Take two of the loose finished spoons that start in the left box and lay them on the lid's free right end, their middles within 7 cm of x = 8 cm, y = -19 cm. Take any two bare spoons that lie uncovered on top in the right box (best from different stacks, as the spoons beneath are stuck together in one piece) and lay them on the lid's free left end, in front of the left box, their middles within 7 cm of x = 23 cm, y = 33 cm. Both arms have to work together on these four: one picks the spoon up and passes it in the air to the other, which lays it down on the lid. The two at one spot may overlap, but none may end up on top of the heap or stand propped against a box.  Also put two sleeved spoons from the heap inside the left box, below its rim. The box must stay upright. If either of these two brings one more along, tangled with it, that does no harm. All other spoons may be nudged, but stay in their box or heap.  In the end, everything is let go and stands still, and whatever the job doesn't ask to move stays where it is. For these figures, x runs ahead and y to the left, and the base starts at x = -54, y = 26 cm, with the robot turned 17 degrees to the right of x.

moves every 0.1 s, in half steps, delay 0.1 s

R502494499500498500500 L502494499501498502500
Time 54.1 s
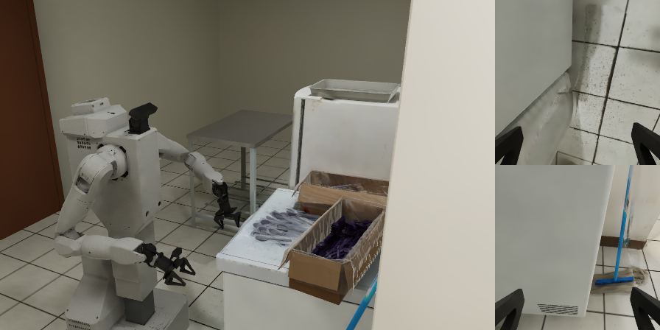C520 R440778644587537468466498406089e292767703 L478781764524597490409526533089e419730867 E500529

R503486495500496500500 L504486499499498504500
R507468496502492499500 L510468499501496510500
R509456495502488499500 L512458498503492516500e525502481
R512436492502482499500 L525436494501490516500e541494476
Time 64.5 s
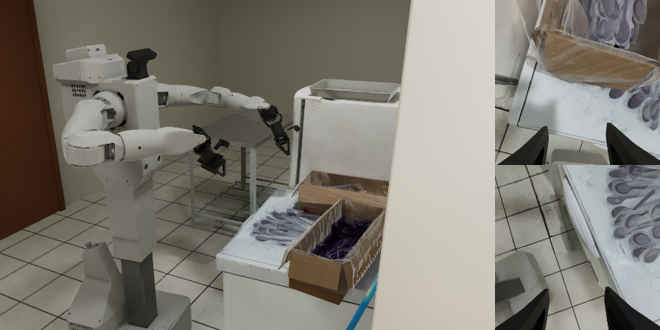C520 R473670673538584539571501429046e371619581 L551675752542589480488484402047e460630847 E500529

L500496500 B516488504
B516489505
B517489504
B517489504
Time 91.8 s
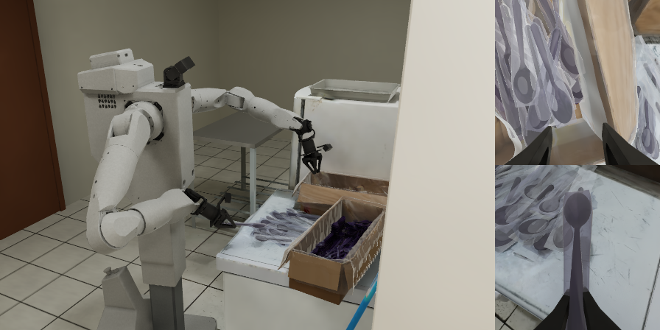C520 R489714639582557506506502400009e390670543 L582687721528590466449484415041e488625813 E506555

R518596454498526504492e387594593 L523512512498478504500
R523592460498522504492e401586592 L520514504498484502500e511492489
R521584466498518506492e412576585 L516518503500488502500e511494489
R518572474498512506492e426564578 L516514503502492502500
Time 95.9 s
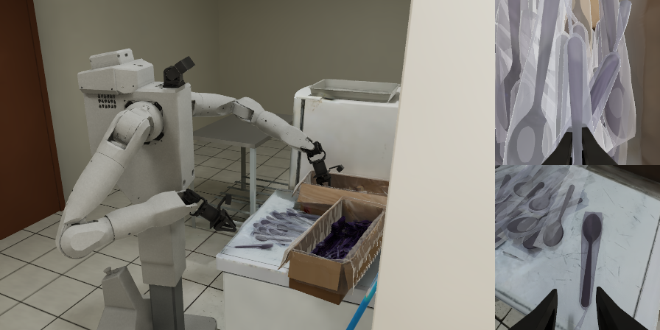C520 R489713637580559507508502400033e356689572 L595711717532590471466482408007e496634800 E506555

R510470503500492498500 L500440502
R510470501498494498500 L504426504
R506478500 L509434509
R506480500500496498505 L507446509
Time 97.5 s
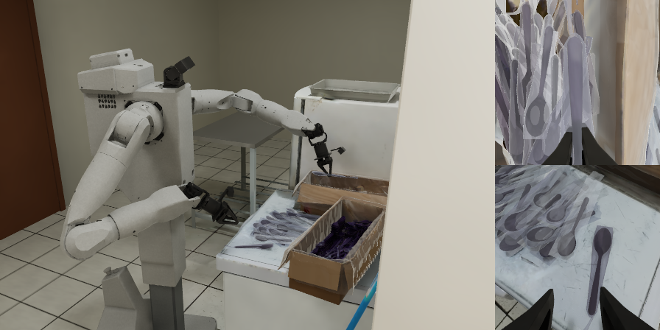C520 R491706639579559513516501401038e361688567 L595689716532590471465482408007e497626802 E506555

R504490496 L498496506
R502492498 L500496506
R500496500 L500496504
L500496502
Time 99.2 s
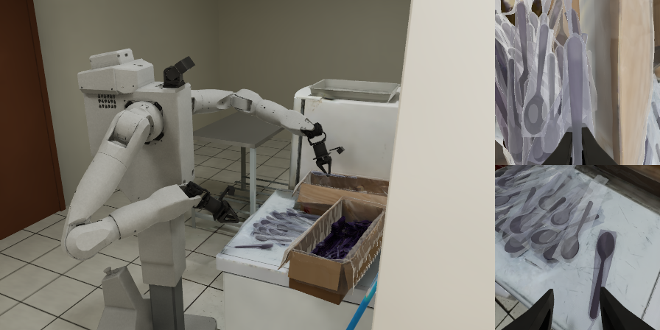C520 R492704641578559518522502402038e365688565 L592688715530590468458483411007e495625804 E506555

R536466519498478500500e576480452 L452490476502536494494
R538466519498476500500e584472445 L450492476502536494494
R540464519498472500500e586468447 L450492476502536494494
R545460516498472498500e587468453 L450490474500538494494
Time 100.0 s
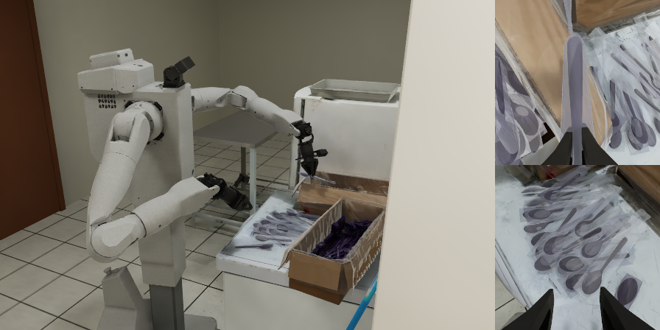C520 R504694651567561543553502415038e391681552 L571687704516587454416488447007e492622809 E506555

R550456518498470498500e594450465 L454486474497536492494
R550454520496468500500e598450468 L454486474497536492494e492506507
R552450522496468500500e600448472 L452486472496538494494e494514504
R554448524496466500500e604444476 L448496474496538494494
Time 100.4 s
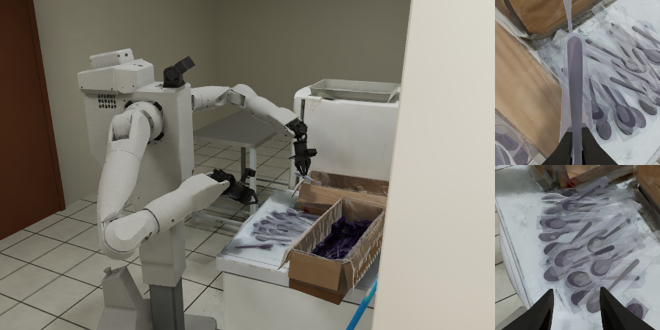C520 R509689654559561552565502424038e404676548 L563682698509585448404494473007e491620810 E506555

R556446526498464500500e607440480 L442508476498538498494
R558444528498462498500e611436481 L446498474496538496494
R562442527496460498500e613432485 L453486470494538494494e500518496
R564438529496460498500e617430489 L455480467494538494494e502526494
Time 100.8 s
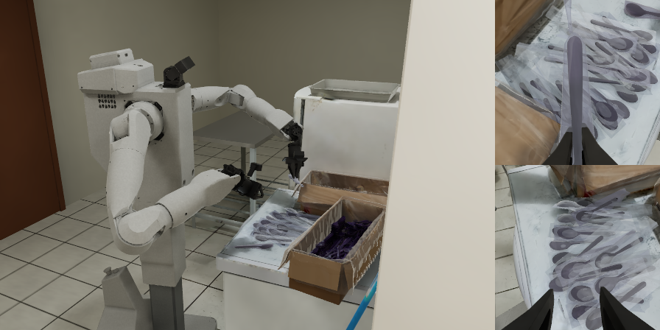C520 R514685659549562561576503435038e416670546 L552684694497584446400495499007e491622810 E506555

R564438529496460498500e618428495 L447494468494538496494
R562438529496460498500e614426497 L444514476498534500494
R556444528496464498500e602430498 L458506479498526500494
R552446524498468498500e592432499 L474494480498520498494e503520490
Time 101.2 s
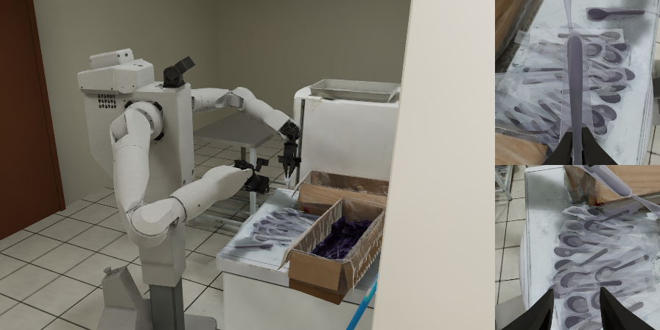C520 R519681662539563567585503448038e427663545 L542684689485582445402497521007e491625809 E506555

R546452518498474498500e580436500 L481490483496518498494e503522492
R541456515498478496500e566442501 L477502486496516500494
R533462511498484496500e552450500 L471514490500512504494
R527470508498490496500e538460501 L479502490500512502494
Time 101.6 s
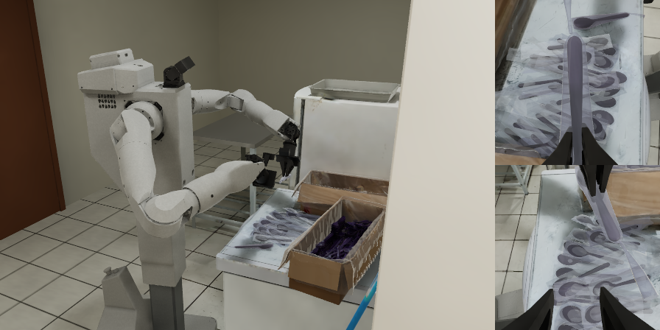C520 R525676665530564571591502460038e437656545 L539683687481581445405498531007e491627808 E506555

R516478505 L487496489500510500494
R510484505502496498500 L491494489500508498494
R506492506500494502500 L489494489498510498494e504510494
R510492505500494500500e520472498 L485494489498510500494e502510494
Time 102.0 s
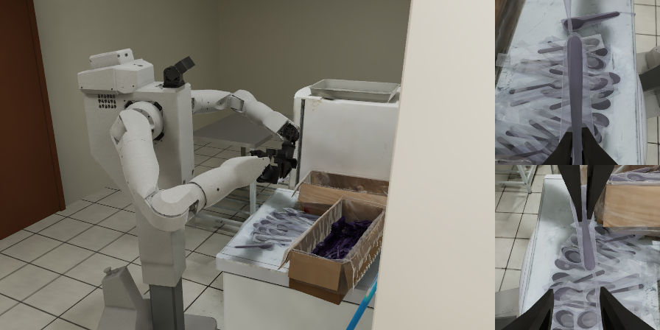C520 R526674666527564572593502463038e442652545 L537682686478581446407499537007e492627807 E506555

R508488503e514472497 L489498493
R508484499 L490504497
R506488498 L496502496
R502494500 L496500496
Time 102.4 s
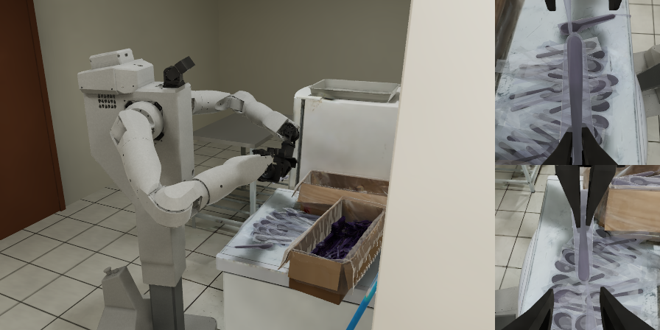C520 R528672667527564572594500465038e444649545 L536682685477581445408500538007e492628807 E506555

L496498496
hold
hold
hold
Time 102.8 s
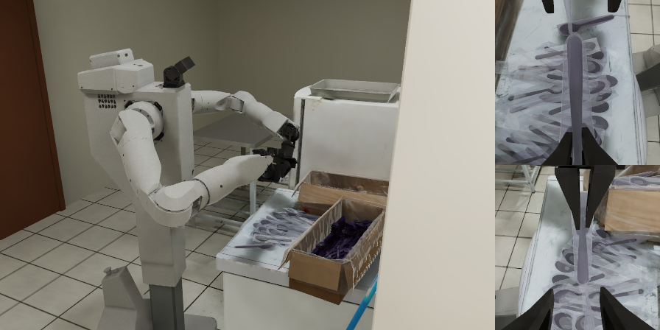C520 R528673667526564572594501465038e444650545 L536682685477581446408499539007e492629807 E506555

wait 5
R504502506
R507508511498502502500
R512514519496502502492
R512514529496502502492e529494516
R512514529498502500495e529488514
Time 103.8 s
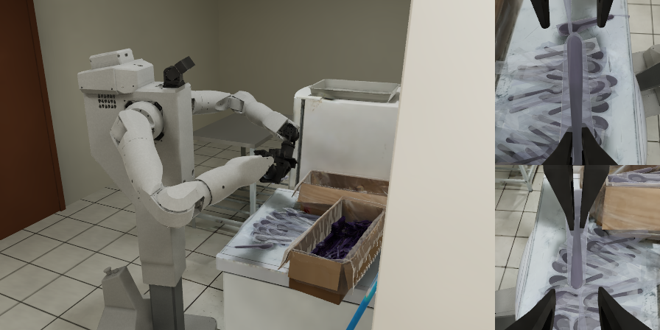C520 R530677669527565571593502463030e446650547 L536682685477581446408499539007e492629807 E506555

R509500517
R513492511
R509500511
R509504511498500500500e516482505
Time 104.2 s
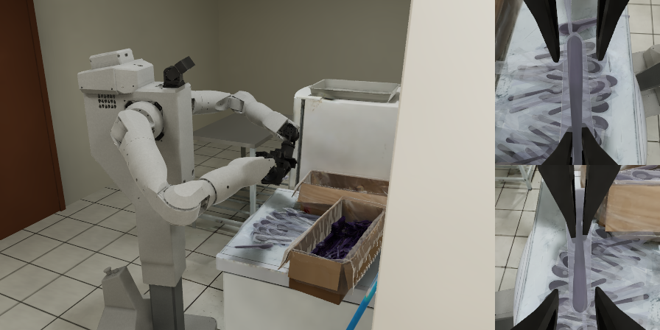C520 R531678672528566570593501462030e450650548 L536682685477581446408499539007e492629807 E506555

R505504514e518478505
R507496511
R511490509500502498495
R507498509500500500495
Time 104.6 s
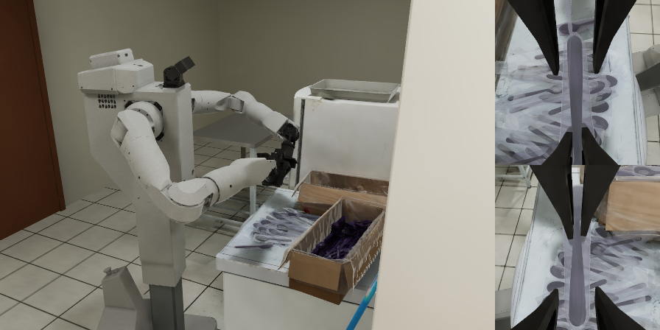C520 R532680674528566569593501462028e452648549 L536682685477581446408499539007e492629807 E506555

R501498508500500500472e510484501
R500496502500500500475e506484498
R502490500500500498490
R502490502500500498492 L502496498
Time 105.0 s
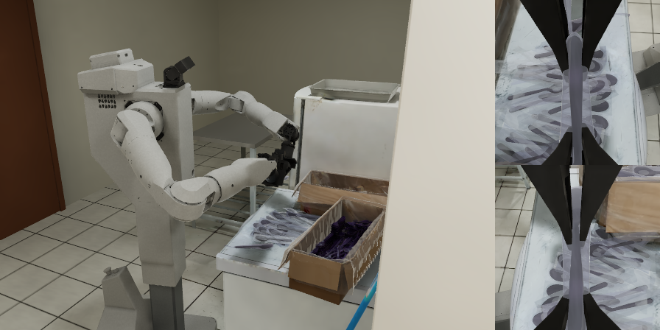C520 R532682675527567570593502462009e453647550 L536682685477581446408499539007e492629807 E506555

R500492502500498500492 L502496500
R500492500500498500492
R502494500
R500494500
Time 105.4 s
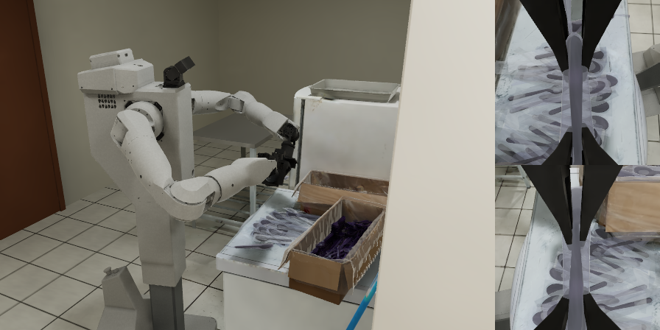C520 R532681675527567569593502462009e453647550 L536682685477581446408499539007e492629807 E506555

R500494500
R500496500
R502496502
R500496500
R500496500
R500494500
R500496502
R500496500
R500496500
R502496500
R500496500
R500496500 L500496500500500500517
R500496500 L498496498500500500517
R500496500 L500496500500500500514
hold
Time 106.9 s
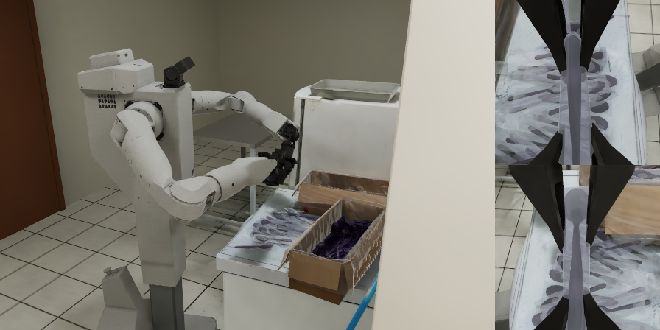C520 R533680675527566570593501463009e453647550 L536682685476581446408499539022e492629807 E506555

hold
hold
hold
L500496500500500500512
L500496500500500500512
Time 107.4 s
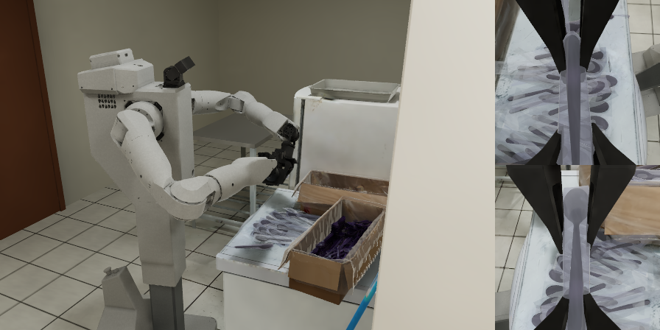C520 R533680675527566570593501463009e453647550 L536682685476581446408499539027e492629807 E506555

L500496500500500500507
hold
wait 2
L502492502500500500505
L502486506500500500505
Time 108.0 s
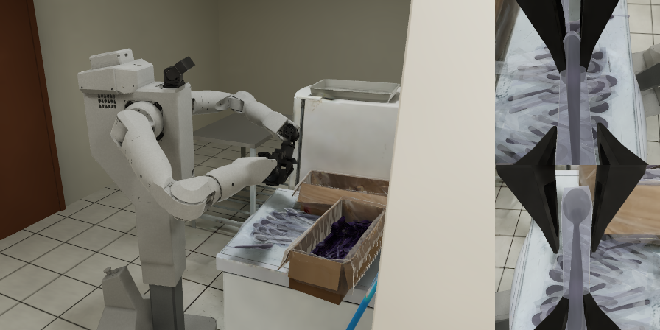C520 R533680675527566570593501463009e453647549 L536682685476581446408499539034e492628807 E506555

R494498494500506500492 L507474513502502498500
R487500489502510500492 L512464521502504498500
R464508473504520500492e453494470 L517474511508514493500
R448518456502530500492e430498457 L516488501511520491500
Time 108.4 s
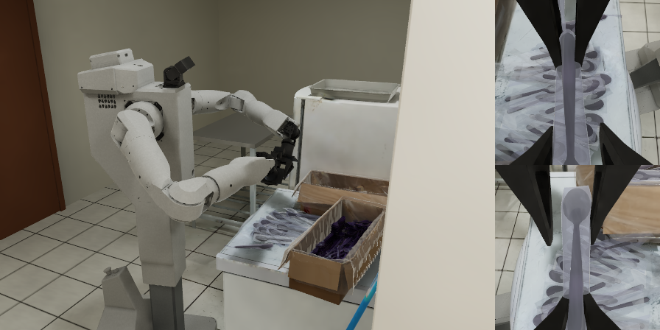C520 R531680673534565568589500455009e450648548 L536678688474582449410498544036e493627806 E506555

R459512467500518500492 L511494493508514493500
R461512467502518500492 L502504478508518495500
R459512461504528498492 L500516476511524491500
R451510468504522500492 L502516476511520491500e527510462
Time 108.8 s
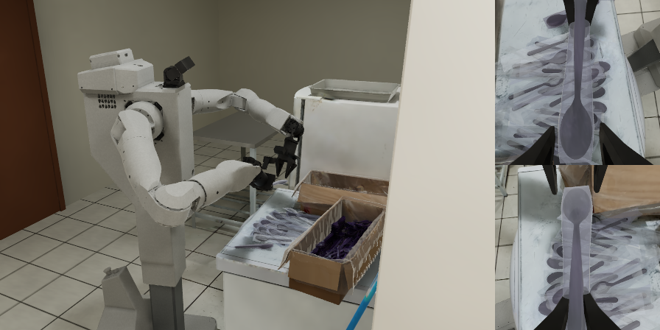C520 R523681667546563562581499441009e439648542 L538681686472587460417499555036e497625801 E506555

R445524462502524502492 L502510474509522491500e525512460
R450518453502530500492 L504516472509526491500
R452510469504522500492e446490478 L498522478510520493500
R451518463502524502492 L498516474509520491500
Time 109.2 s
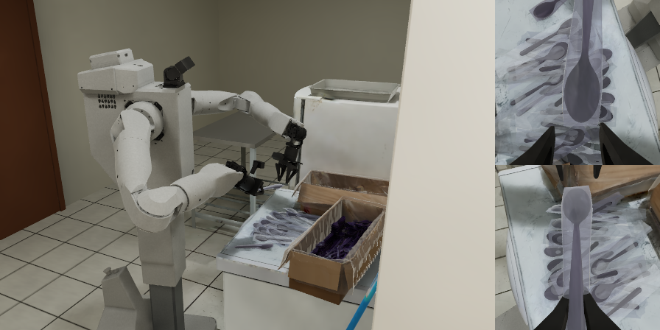C520 R513686659556563554569501428009e426649537 L538685682472591470426499567036e502626794 E506555

R454516453502530498492 L502516476511526489500
R457508467504522498492 L506506477507522489500e519508462
R455528465502522502492 L502508472507522489500e517514463
R461536455500528500492 L500520472507524487500
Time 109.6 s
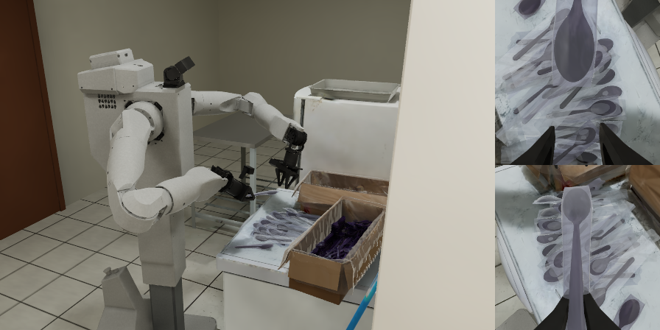C520 R506689651567561543554500416009e416648534 L539686677476595480438500578036e507627786 E506555

R463530467502522500492 L499524480507520491500
R462536469502520500492 L496518474507522491500
R465540461502526498492 L502516476507524487500
R469536466500522498492 L504512476505522488500e512510469
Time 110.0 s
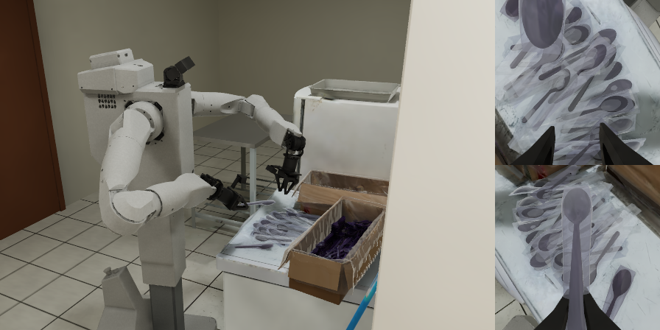C520 R500696644575559532539501408009e408649532 L539692674480598490451499587036e509629780 E506555

R462544469500520502492e456510501 L502512476505522488505e510514469
R465544463502524498492e454512501 L502518474505524488505
R465542463502524498492e458508501 L496518478505520490500
R453554461500524502492 L496518476505522490500
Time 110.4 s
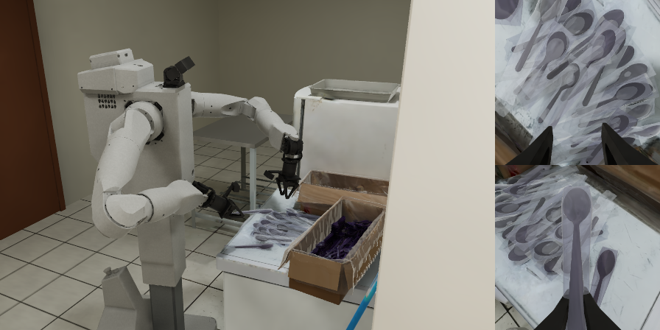C520 R494704638579557521525501403009e401650533 L539696669488599496465499594040e512630774 E506555

R459552457500526500492 L502516476505526486500
R469540466500522500492 L500514476503522488500e504518476
R469542466500522500492 L502512472501522486500e502524476
R469544462502524498492 L500520472501526486500
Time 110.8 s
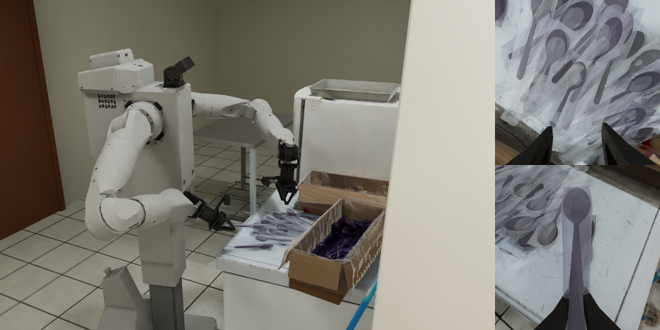C520 R487713630582557508509501400009e395652533 L541698665498600500481500598040e513632769 E506555

R474538470500518500492e467514509 L494522480503520490500
R490542477500514502492e473524514 L494520472501524488500
R504544478500514500492 L502520468499530482500e496528480
R519550489500508502492 L501522466499532482500e493538483
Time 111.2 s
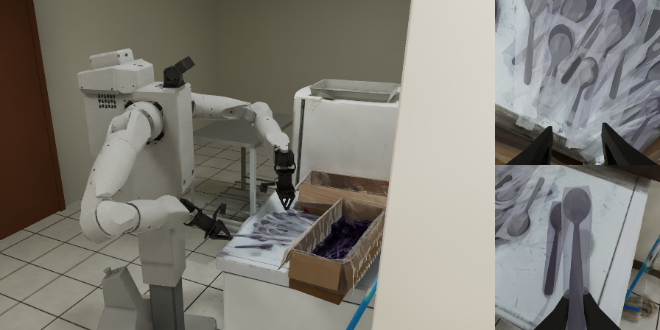C520 R486720623583556498497501400009e392656535 L542703661510599501499499600040e513636765 E506555

R530538498 L490530471499526488500
R536522501e501530518 L488528479499520492500
R534510499e497528518 L497520482497516492500
R516518503 L503518486498512494500e488538495
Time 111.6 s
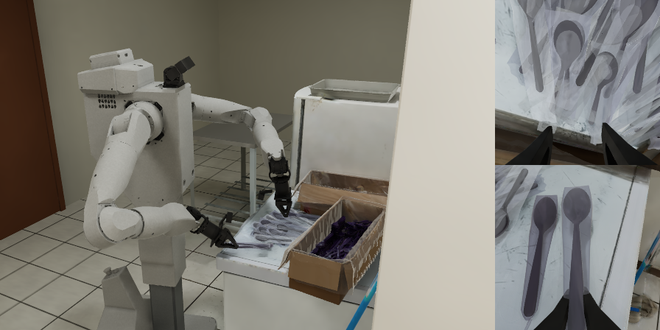C520 R494725622584554496495500400009e392661538 L541709656517599499515499599040e512641763 E506555

R502524506 L505516490498508494500e484544495
R510510501 L493526492500506498500
R510502501 L490528499
R508502501e489514511 L500514494
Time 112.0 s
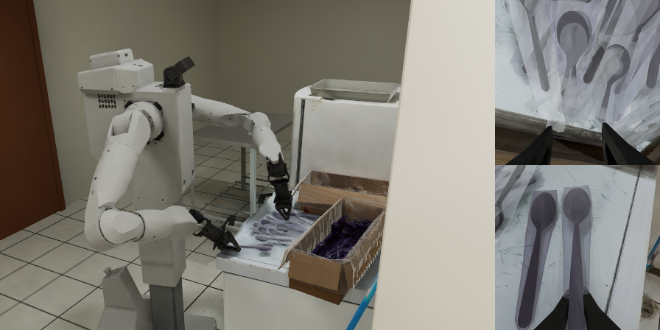C520 R494730623582557497496500400009e392664539 L541713655520598498519498598040e511646762 E506555

R508500499e485514511 L506506494498502498500e490522497
R498506502 L508508495e488524499
R490512507 L498516500
L494518504
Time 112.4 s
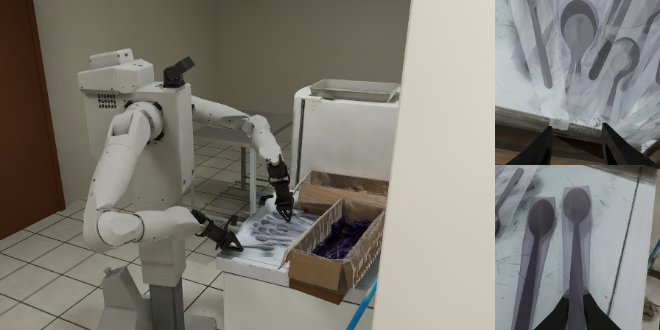C520 R496730623583556497496500400009e391666541 L543714654522598497520499598040e510649761 E506555

L498504500
hold
L500494498
L500496498
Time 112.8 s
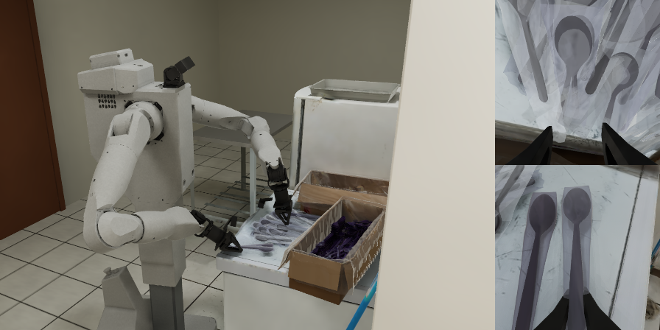C520 R496730623583556497496501400009e390666541 L542716654521598497520499598040e509651761 E506555

L500496498
L500496498
L500496498
L502496500
L502496500
L500496500
L500496500
L500496500
R500498500500502500514 L506504498
R500498500500502500514 L514510497
R500496500500500500512 L530526494500500500489
R500496498 L541540491500500500489
R494492498e480502506 L543548491500498502485e492528473
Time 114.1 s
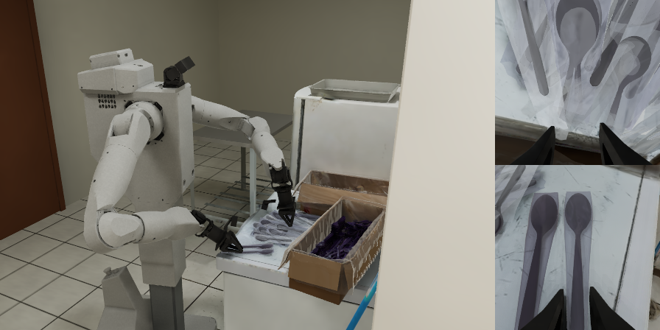C520 R496730623583556497496501400022e390667541 L549719652521598496520500598029e509652759 E506555

R488488499e474502506 L533552489500498502492e490534471
R460480505 L517550493500500502494
R440472509500496504500 L510540495
R471454488498488506505 L506524500
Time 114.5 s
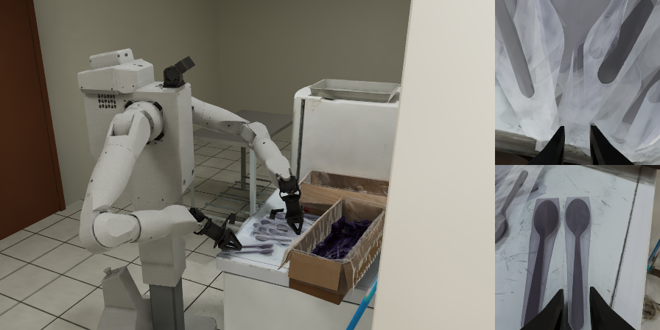C520 R491726625582557498496502400022e387664540 L554729651521598496520500598020e508656755 E506555

R508446467497482508505e489428463 L502514498
R543446457496480506506e502432468 L500508500
R549456458494478506500 L500506500
R546470466497476512500 L498506500e492512497
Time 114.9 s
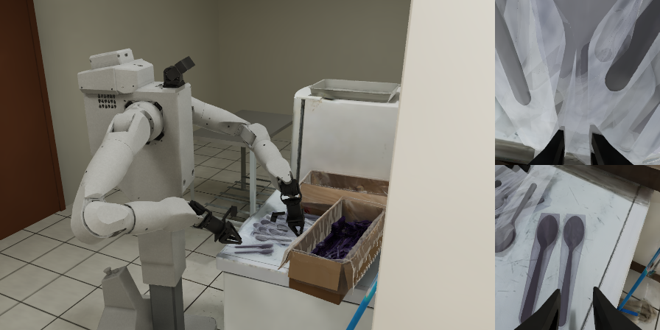C520 R495718619578562509511501401028e386654534 L555730650521598496520500598020e508658753 E506555

R540472471496488504500 L498506502e492512499
R546464466494488500500 L494506502500500502492
R546468470497480508500 L496502504502500502492
R555462462495478508500 L498500502
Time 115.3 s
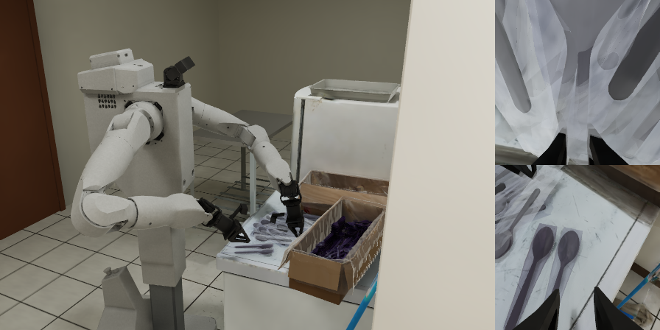C520 R503714615572567520525503403028e389647531 L555731650520598495520500598012e507659753 E506555

R549462462494490500500
R542470471494488502505 L500498500500500500494
R544472475497480508505 L500498502500500500494
R559462463494478506500
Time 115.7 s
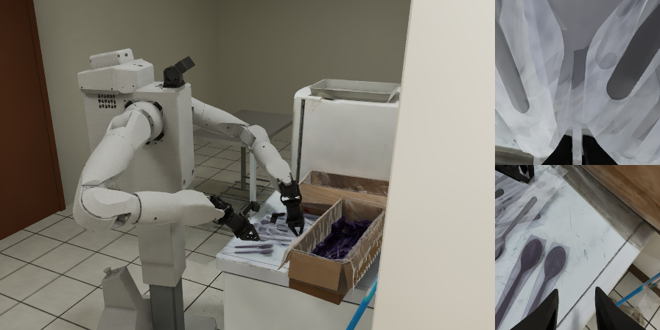C520 R511709609565571527537501407032e393644530 L555732650520598496520500598001e507659753 E506555

R552460466494488500500 L500496500500498500505
R546466472494488502500
R544470477494480506500
R560464465494478506500
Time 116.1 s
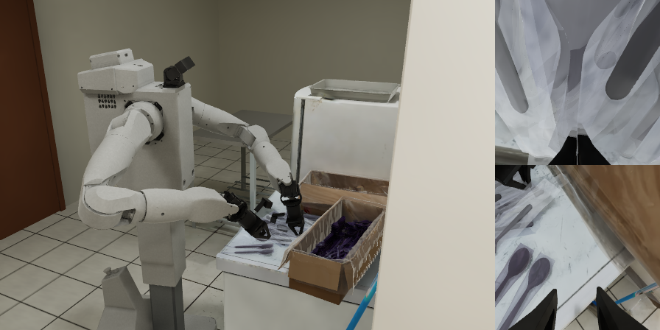C520 R520703603559574532548500412032e397643529 L555732650520598496520500598001e507659753 E506555

R550462470496488500500
R548462472494490500506 L500494500
R546466476492480505506 L500488500
R560464467492478507500 L500486500
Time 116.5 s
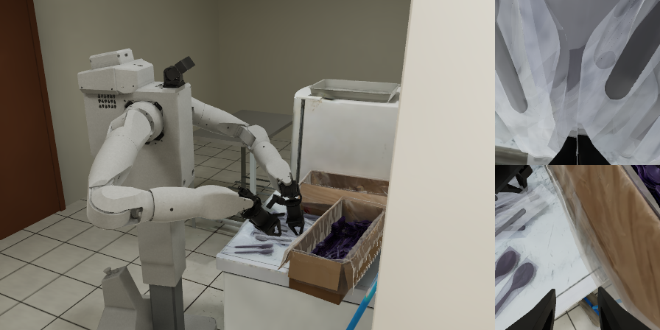C520 R529698598551578537559499419037e404643530 L555731651521598497520499598001e507659753 E506555

R550462474496488500500 L500488502
R550460474494488498500 L500480500
R548466476492480505500 L502470502
R561464463490480505500 L504464500
